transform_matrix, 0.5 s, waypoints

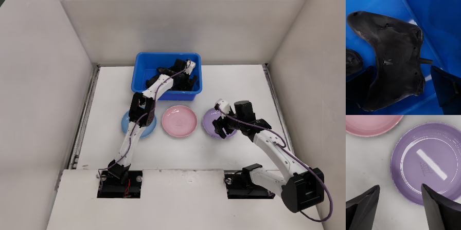R 240 -171 123, 47 52 -71, 74 -67 0, 64. L 553 3 46, 56 -37 -74, -54 -84 0, 94. Camera -175 39 967, 49 2 -87, 3 -100 -1
right matrix: 0.481 0.741 0.468 0.240 0.527 -0.671 0.522 -0.171 0.701 -0.005 -0.713 0.123; gripper: 0.064
left matrix: 0.624 -0.541 0.564 0.553 -0.399 -0.841 -0.365 0.003 0.672 0.003 -0.741 0.046; gripper: 0.094

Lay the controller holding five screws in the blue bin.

right matrix: 0.480 0.742 0.467 0.240 0.526 -0.670 0.524 -0.171 0.702 -0.005 -0.712 0.123; gripper: 0.065
left matrix: 0.609 -0.549 0.573 0.555 -0.399 -0.836 -0.376 0.002 0.685 0.000 -0.729 0.088
